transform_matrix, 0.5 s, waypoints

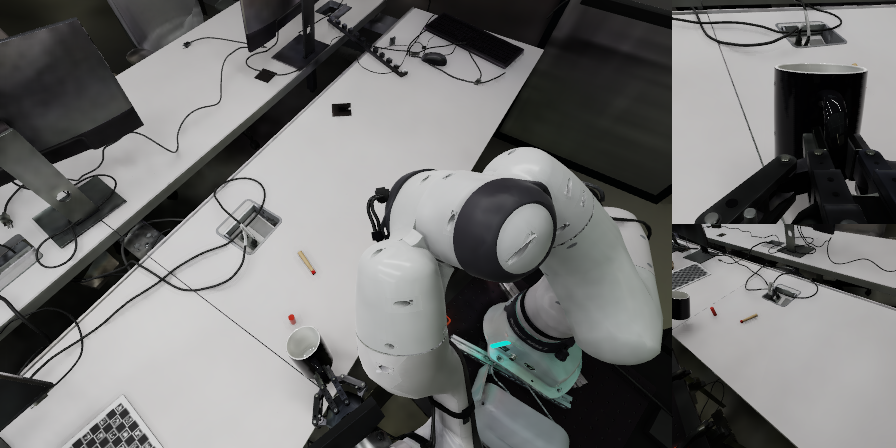R 236 405 135, 91 -17 -38, -14 -99 10, 15. Camera 138 455 929, 39 -35 -85, -67 -74 0
matrix: 0.394 -0.143 0.908 0.236 0.033 -0.985 -0.169 0.405 0.919 0.096 -0.383 0.135; gripper: 0.015

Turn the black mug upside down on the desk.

matrix: 0.125 -0.074 0.989 0.216 0.016 -0.997 -0.076 0.499 0.992 0.025 -0.124 0.105; gripper: 0.000
